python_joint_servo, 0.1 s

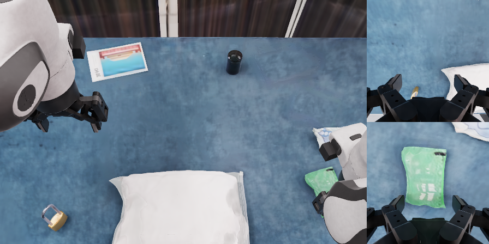R joints -66 4 45 -167 -30 168 -54, 314 -339 25, -2 -4 -100, 29 -96 4, 78. L joints -50 -14 42 -147 14 136 -62, 429 184 183, 0 1 -100, -4 -100 -1, 85. Camera 81 -6 817, 48 -2 -88, -4 -100 0
right.servo_j([-1.151, 0.073, 0.781, -2.908, -0.516, 2.931, -0.945])
right.gripper.move(0.078)
left.servo_j([-0.872, -0.246, 0.725, -2.566, 0.238, 2.365, -1.074])
left.gripper.move(0.085)

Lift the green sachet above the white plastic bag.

right.servo_j([-1.088, 0.167, 0.681, -2.870, -0.624, 2.965, -0.869])
